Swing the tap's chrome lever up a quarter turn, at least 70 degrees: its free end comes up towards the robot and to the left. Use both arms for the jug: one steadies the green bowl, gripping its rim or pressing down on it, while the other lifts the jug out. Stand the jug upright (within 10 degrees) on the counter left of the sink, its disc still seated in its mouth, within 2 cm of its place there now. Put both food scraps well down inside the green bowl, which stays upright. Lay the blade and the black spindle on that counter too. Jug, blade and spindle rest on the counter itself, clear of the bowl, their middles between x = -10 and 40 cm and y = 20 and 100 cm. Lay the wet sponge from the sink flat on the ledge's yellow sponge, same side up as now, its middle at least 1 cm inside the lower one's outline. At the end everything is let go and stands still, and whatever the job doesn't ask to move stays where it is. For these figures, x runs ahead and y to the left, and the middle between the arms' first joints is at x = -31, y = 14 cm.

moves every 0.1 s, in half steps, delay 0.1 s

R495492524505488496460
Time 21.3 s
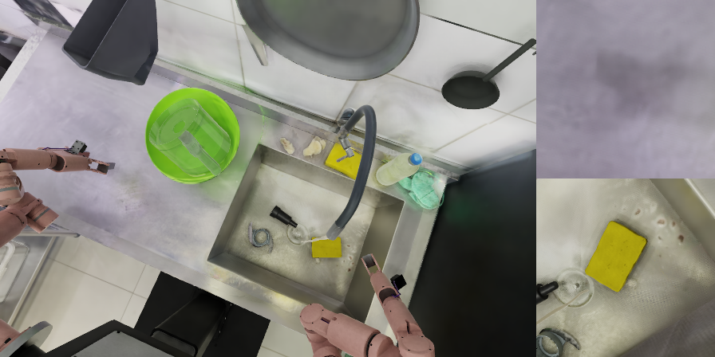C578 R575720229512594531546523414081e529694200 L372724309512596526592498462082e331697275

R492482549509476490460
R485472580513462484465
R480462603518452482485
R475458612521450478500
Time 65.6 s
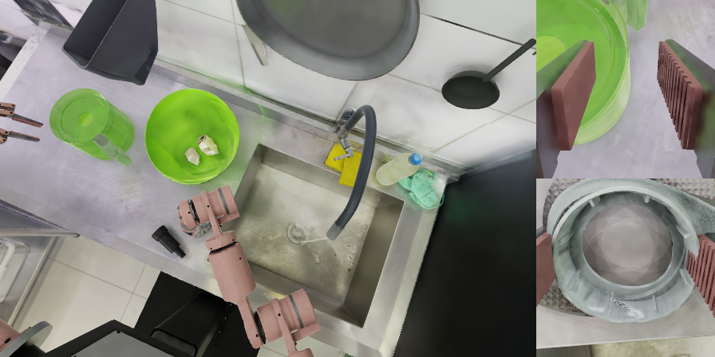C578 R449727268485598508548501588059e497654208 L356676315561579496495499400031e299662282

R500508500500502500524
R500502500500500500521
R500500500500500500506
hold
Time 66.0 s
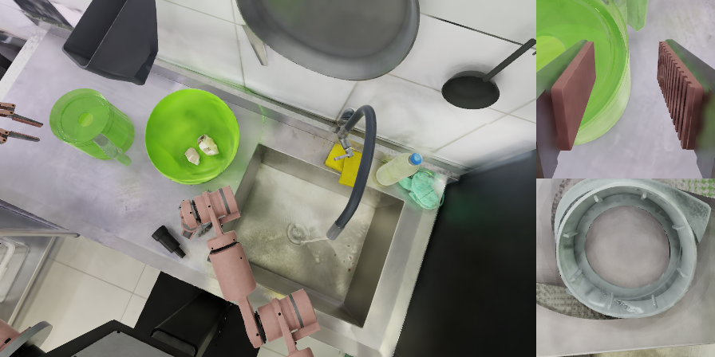C578 R449728268484598508549501587081e497655208 L356676315561579496495499400031e299662282

hold
R500484500
R502468499
R502454499
R504444498
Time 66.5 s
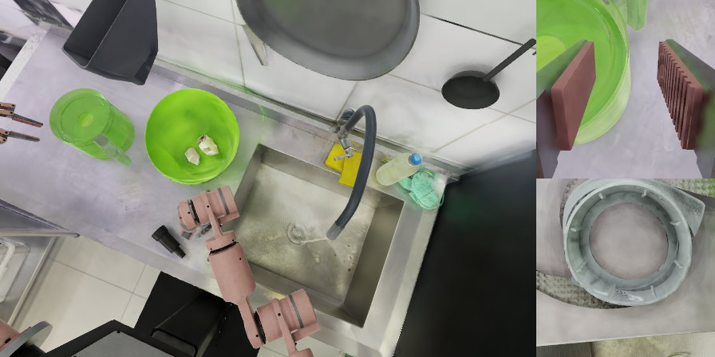C578 R449723267485599508548501587081e497652208 L356676315561579496495499400031e299662282

R506424500
R506410500
R504426500
R504448500
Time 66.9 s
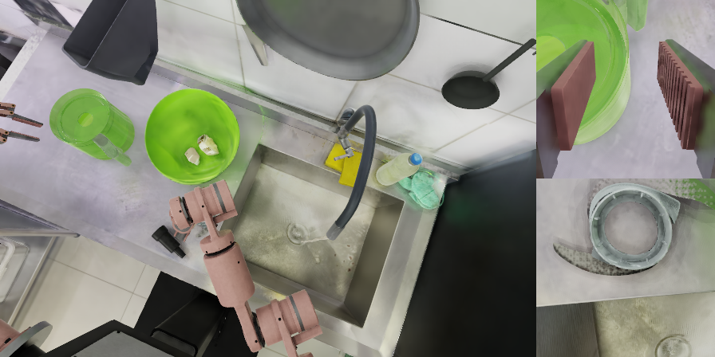C578 R450708267485599508548500588081e497646209 L356676315561579496495499400031e299662282

R502476499
R500494500
hold
hold
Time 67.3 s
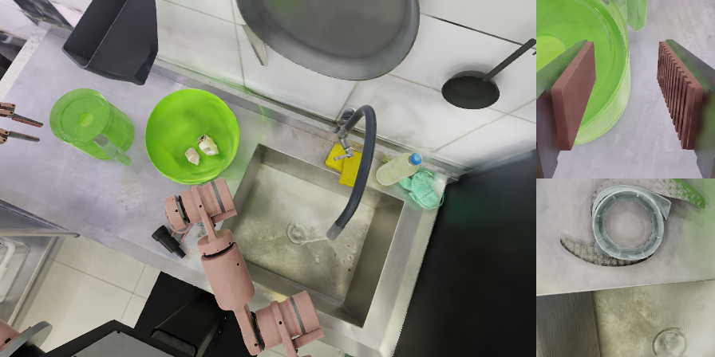C578 R450703267485598508548500588081e497642209 L356676315561579496495499400031e299662282

hold
hold
hold
hold
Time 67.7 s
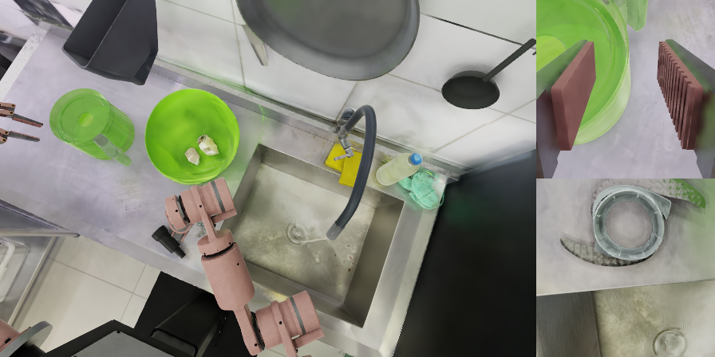C578 R450703267485598508548500588081e497642209 L356676315561579496495499400031e299662282

hold
hold
hold
hold
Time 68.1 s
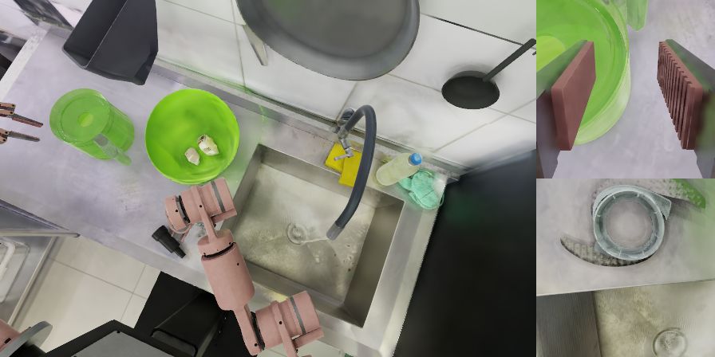C578 R450703267485598508548500587081e497642209 L356676315561579496495499400031e299662282

hold
hold
hold
hold
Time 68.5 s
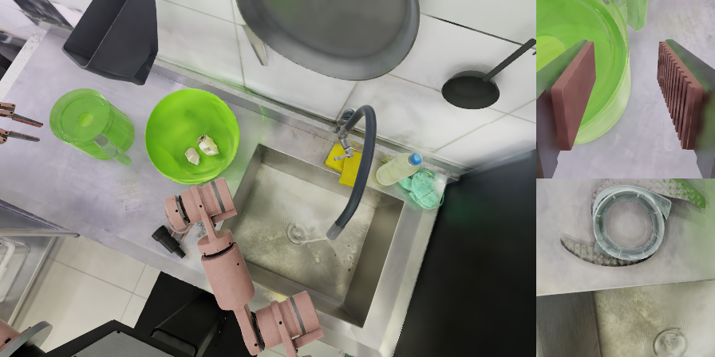C578 R450703267485598508548500587081e497642209 L356676315561579496495499400031e299662282

done
